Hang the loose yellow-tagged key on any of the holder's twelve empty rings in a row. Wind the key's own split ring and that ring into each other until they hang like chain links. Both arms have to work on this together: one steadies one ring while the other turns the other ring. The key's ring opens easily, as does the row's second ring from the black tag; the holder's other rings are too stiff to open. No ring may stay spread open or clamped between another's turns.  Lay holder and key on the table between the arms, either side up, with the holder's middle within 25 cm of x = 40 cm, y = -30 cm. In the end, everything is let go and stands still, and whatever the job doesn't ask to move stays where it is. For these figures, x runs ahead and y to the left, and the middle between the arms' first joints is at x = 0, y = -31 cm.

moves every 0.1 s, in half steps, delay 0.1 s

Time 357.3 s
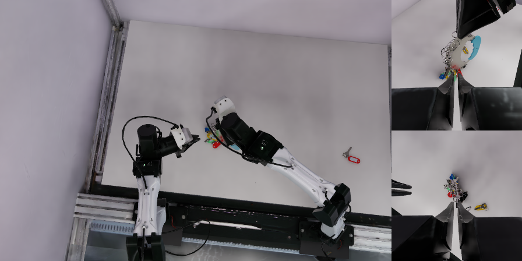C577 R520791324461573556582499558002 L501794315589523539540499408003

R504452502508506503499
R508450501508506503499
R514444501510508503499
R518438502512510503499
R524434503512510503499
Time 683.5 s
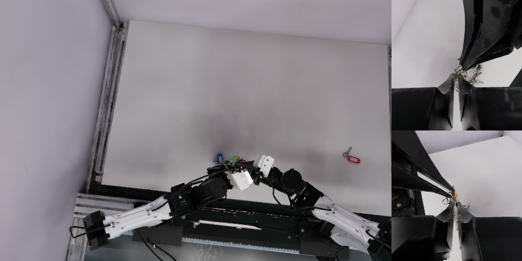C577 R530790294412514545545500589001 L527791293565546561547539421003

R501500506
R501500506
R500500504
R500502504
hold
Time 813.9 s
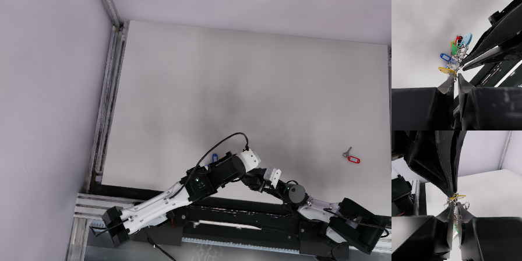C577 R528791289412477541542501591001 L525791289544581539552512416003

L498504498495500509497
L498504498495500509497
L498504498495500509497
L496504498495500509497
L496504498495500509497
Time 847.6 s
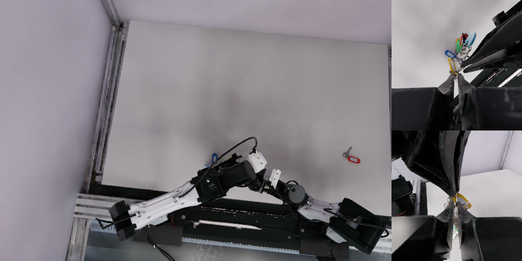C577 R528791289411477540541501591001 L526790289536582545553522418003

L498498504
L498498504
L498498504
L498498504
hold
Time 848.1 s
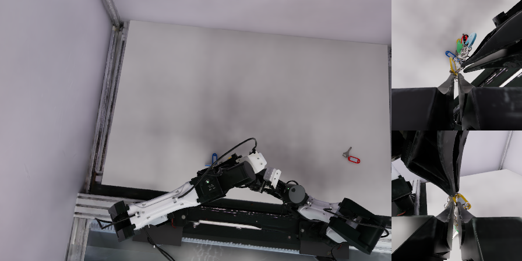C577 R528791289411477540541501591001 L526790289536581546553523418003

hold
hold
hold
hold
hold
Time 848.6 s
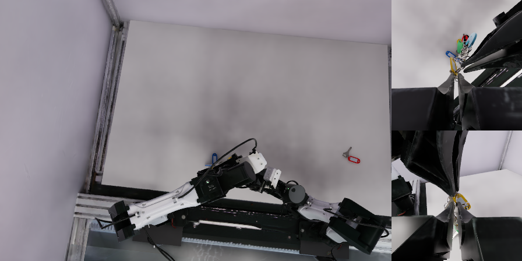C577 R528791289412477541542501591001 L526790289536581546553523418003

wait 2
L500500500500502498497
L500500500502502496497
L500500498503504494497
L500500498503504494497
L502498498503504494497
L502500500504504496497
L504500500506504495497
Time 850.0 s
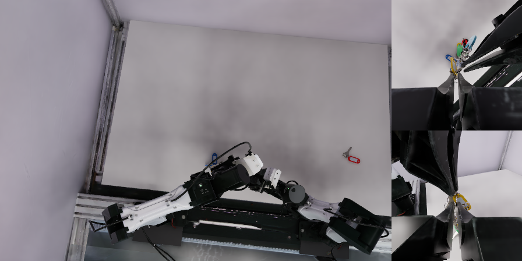C577 R528791289412477541542501591001 L525790289542577549554522419003

L504498500508506495497
L504500500508506495497
L502500502508506495497
L502498502508506495497
L504498502506506495497
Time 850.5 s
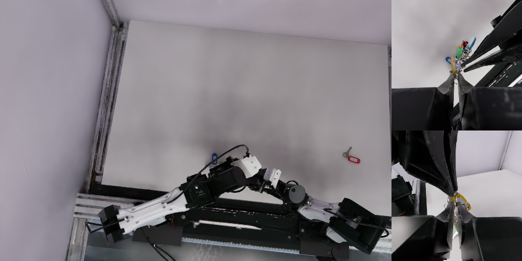C577 R528791289412477541542501591001 L525790289546573551554522419003

L504498500506508495497
L504498500508508495497
L504498500508508495497
L504498500508508495497
L504498502506506495497
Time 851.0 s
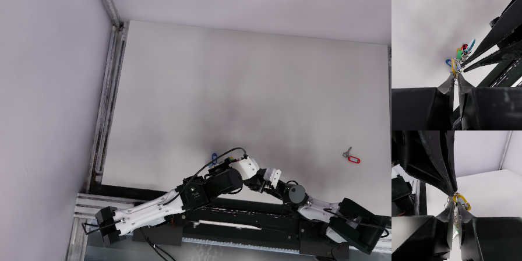C577 R528791289412477541541501591001 L525790289549570552554522419003

L504498500508506495497
L506498499508506495497
L506498499508506495497
L504498502508506495497
L504498502508506495497
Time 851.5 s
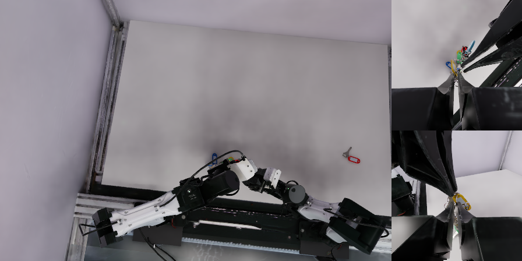C577 R528791289411477540541501591001 L525790289552567553554523419003

L504498502508506495497
L504498502508506495497
L504498502508506497497
L506498501508506497497
L506498501508506497497
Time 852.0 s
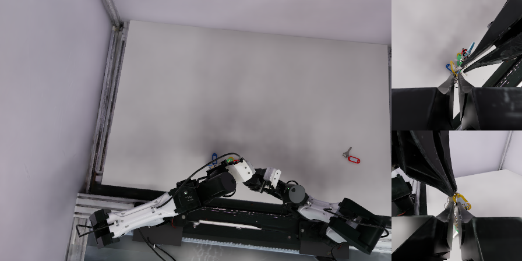C577 R528791289411477540541501591001 L525790289555563554554523419003

L504498502508506495497
L504498502508506495497
L506498499507506493497
L506496499505506493497
L506498499505504493497
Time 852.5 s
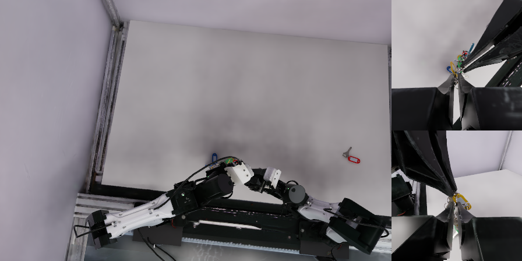C577 R528791289411477540541501591001 L525790289558560555552525418003

L506496499505504493497
L506496499505504493497
L506496499505504493497
L506498499504504496497
L506498499504504496497
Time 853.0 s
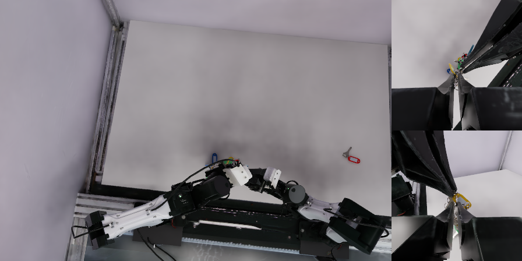C577 R528791289411477540541501591001 L525790289561556556552525418003

L506498499
L506498499
L506498499
L506498499
L504500500
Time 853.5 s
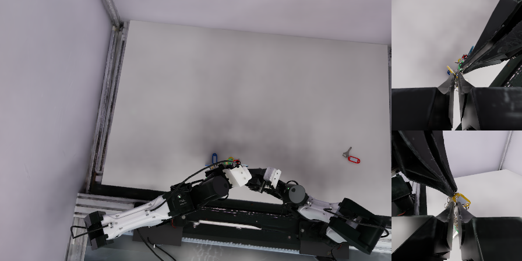C577 R528791289411477540541501591001 L526789289562555556551526418003

hold
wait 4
L502500498
L502500498500502496497
L502498498501502494497
L502498498503504494497
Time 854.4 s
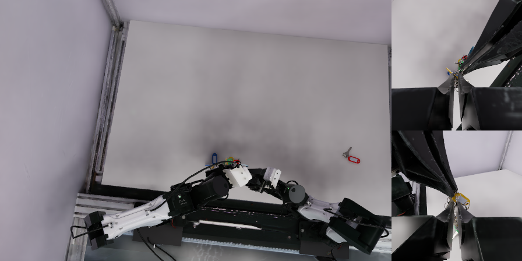C577 R528791289412477541542501591001 L526789289563554556551526418003

L500498498503504494497
L502498498503504494497
L502498498503504494497
L502498498503504494497
L502498498503504494497
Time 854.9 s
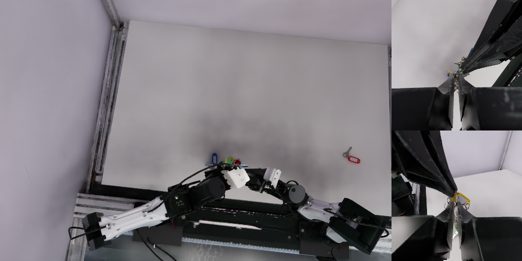C577 R528791289412477541542501591001 L526789289565550557551526418003

L502498498503504494497
L502498500503502494497
L502498500503502494497
L502498500503504494497
L502498500503504494497
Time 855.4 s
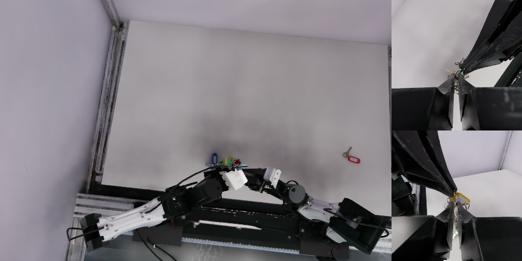C577 R528791289412477541542501591001 L526789289568547557551527418003

L502498500503504494497
L502498498503504494497
L502498498503504494497
L502496500503504494497
L502496500503504494497
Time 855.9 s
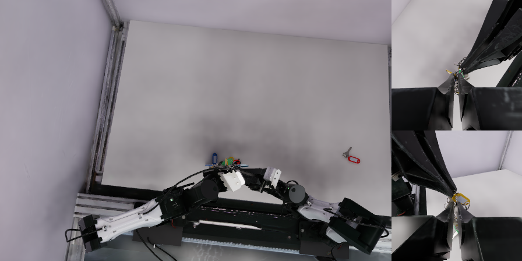C577 R528791289412477541542501591001 L526789289570543557550527418003

L504496500503504494497
L504498498503504494497
L504496500503504492497
L502496500503504492497
L504496500503504492497
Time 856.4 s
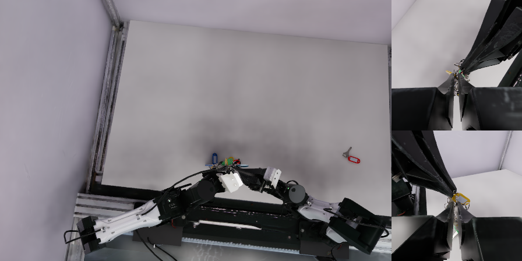C577 R528791289412477541542501591001 L526789289573539556549527417003

L504494500503504492497
L504492498505504491497
L504492500505504491497
L504492500505504491497
L504492500505504493497
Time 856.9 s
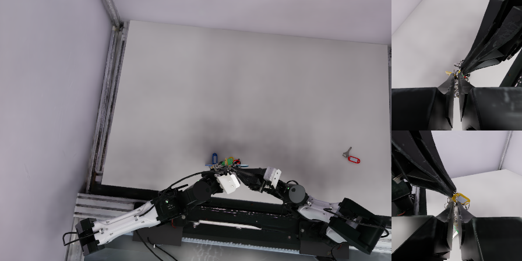C577 R528791289412477541542501591001 L525789289575535556549527417003

L504492500505504491497
L504492500503502494497
L504492500501502494497
L504492500
L504492500
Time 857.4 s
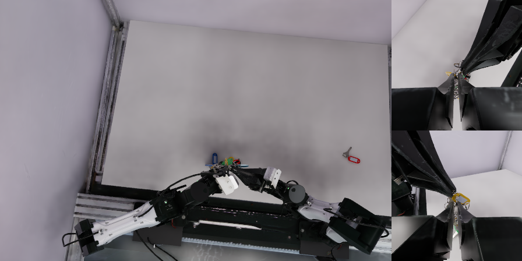C577 R528791289412477541542501591001 L525789289576532556549528417003

L504492500
L504492500
L504492500
L504492500
L504494500
L504494500
L504494500
L504494500
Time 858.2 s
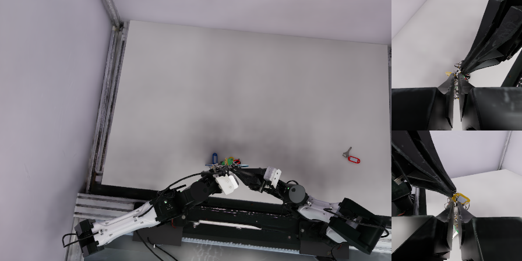C577 R528791289412477541542501591001 L525789289577532556549527417003

L502494500
L502494500
L502494498
L502496498
L502496498
L502496498
L502496500
L502496500
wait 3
L500498500
hold
L500498500500500502497
L500498498500500502508
L498498500
L498498500498498502509
L498500500
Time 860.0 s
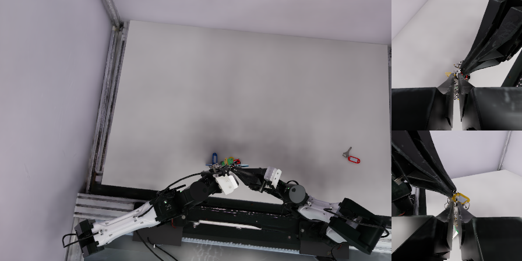C577 R528791289412477541542501591001 L526789289577531556549527417004

L498500500498498502514
hold
L496502500
R503500508 L492516499495498509490
R505500512500506500500 L490524497495498511490
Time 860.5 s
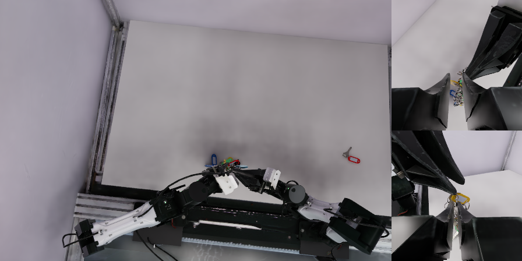C577 R528791288410477538539500592001 L527785289578527556550526417013

R505498512500506500500 L490526497495498513493
R505500510498506500500 L490524497495498511500
R503500510 L490520499497498508500
R503500510 L492516501497498506500
R503500508 L492512501499498506500
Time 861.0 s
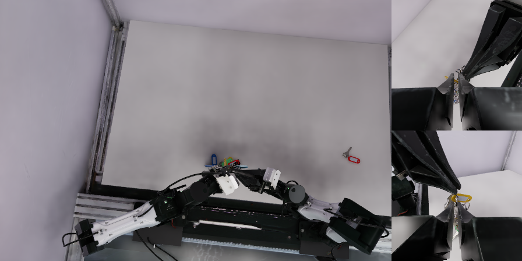C577 R528791288410477538539500592001 L526787289577531555549527417004

R503500508 L494508501
R502498504
R502496504
R500496502 L502496502
L502494502
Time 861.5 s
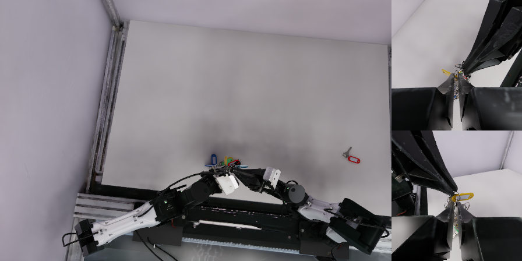C577 R528792289411478540541501591001 L525789289576534556549528417003

L502494500
L504496500
L504496500
L502496502
L502496502
L502496502
L502496500
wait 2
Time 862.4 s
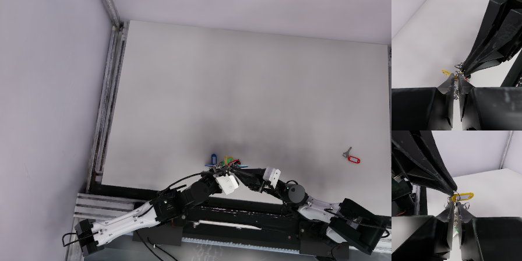C577 R528792289411478540541501591001 L525789289576533556549527417003

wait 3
L500500500
L502498498498500500500
L502496498
L502494498496500502500
L502492498496498502505
L502490496496498504505
L502492496494498505500
L498496496495498507500
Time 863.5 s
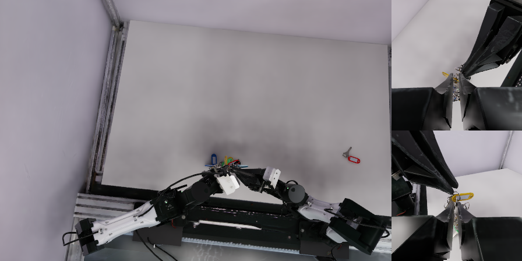C577 R528792289411478540541501591001 L526787289577532556549527417006

L496500498489492509500
L496504500485488512500
L496506500481484514500
L494510503480482516500
L490512501480482516500
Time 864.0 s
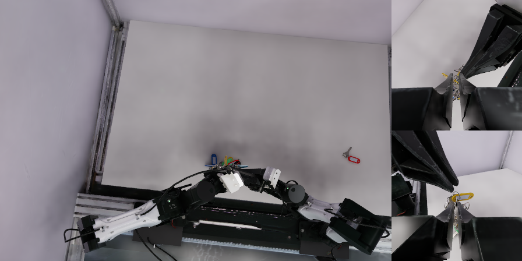C577 R528792289411478540541501591001 L527785288573537557551525418006

L488510501478482516500
L488510501477480514500
L488510501477480514500
L488512499478480516500
L486512499478482516500
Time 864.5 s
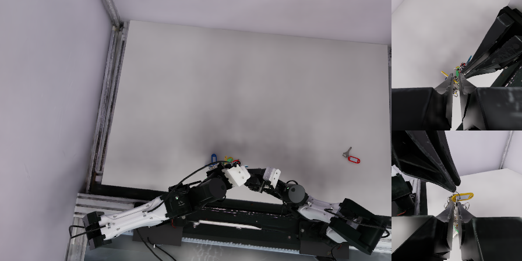C577 R528792289411478540541501591001 L528785289564550558557520420006

L486512497478482516500
L484510498478482516500
L484510500478482516500
L482510500476482517500
L482512500476482517500
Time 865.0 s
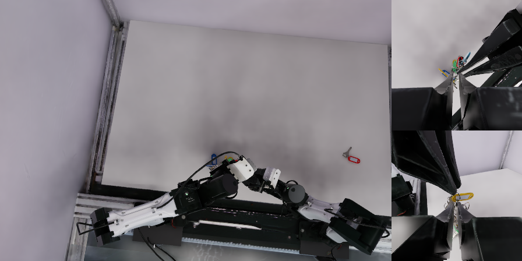C577 R528792289411478540541501591001 L529786289556561556562515423006

L480512500474482517500
L482512498474484517500
L481514496474484517500
L481514494472484517500
L479514494472486517500
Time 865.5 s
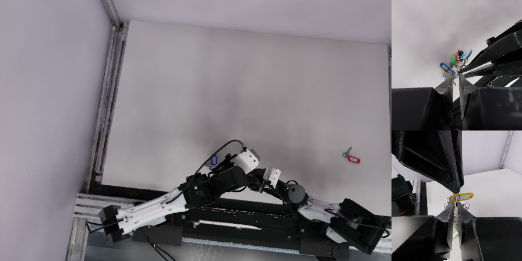C577 R528791289411478540541501591001 L529786290547571553568510427006

L479514494472486517500
L479514494470486517500
L479514492470486517500
L481514492468486517500
L479516490468486517500
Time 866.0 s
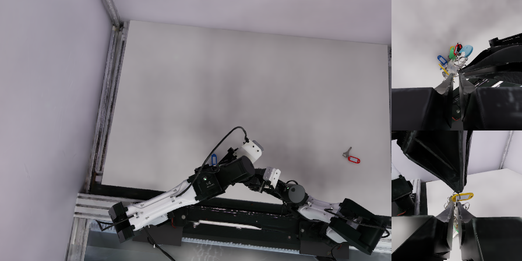C577 R528791289411478540541501591001 L529786291539579547572505431006

L479514488468488517500
L476514486468488517500
L476514486468488517500
L476514486466488518500
L476514486466488518500
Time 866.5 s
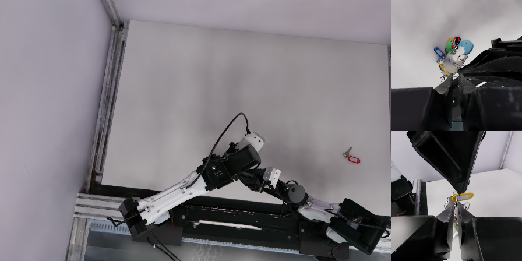C577 R528791289411478540541501591001 L529787292531588536577500436006

L478512484466488518500
L476512482466488518500
L476510482464490518500
L476510482464490518500
L476510482464490518500
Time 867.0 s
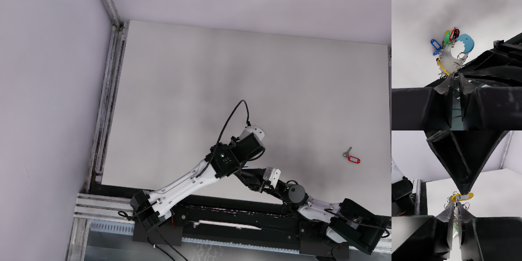C577 R528791289411478540541501591001 L530787293524594525580495440006

L476510478462490518500
L474508479462490518500
L474508479462490518500
L473508477462492518500
L473506475460492518500
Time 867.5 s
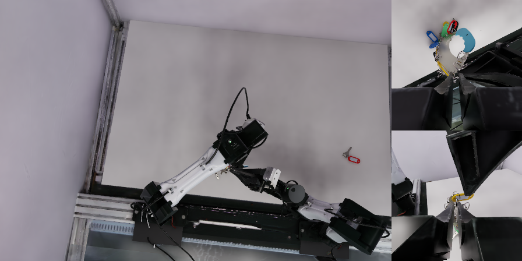C577 R528791289411478540541501591001 L530788294518598511583491445006

L475504472467494515500
L475500472475496513500
L473498471481498512500
L475496474485498510500
L478496478487498509500
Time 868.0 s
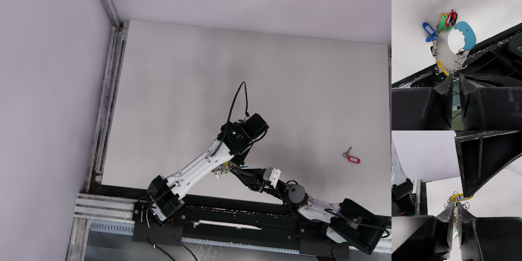C577 R528791289411478540541501591001 L529789294515599502585488448006

L478498478487498509500
L480498482489498507500
L482500486491498507500
L489500491492498505500
L493500495
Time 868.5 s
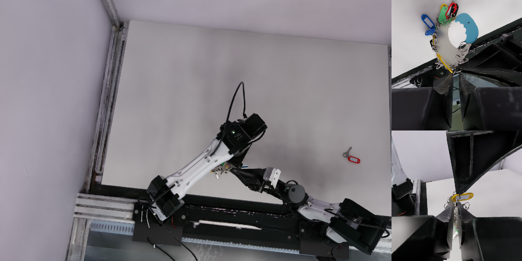C577 R528791289411478540541501591001 L527788291511599497585489449006

hold
hold
hold
hold
L502502504502500500506
L505502506502500500506
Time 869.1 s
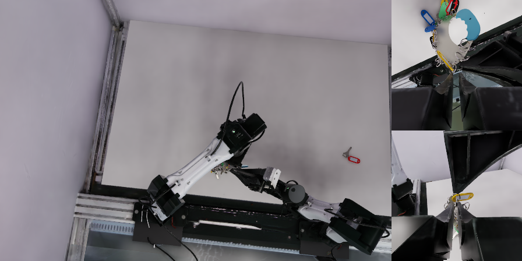C577 R528791289411478540541501591001 L526788291511599495586489450008

L505502508502500500505
L505504510
L505504510
L505502512
L505502512
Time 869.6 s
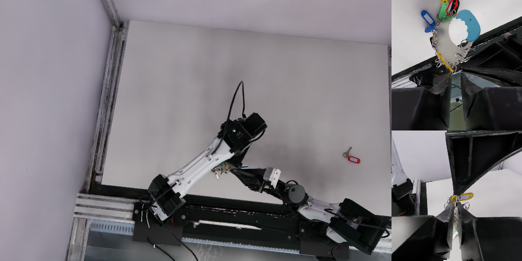C577 R528791289411478540541501591001 L527789291510599495586489450012

L507502513
L505504510
L505504508
L505506506
L505506506
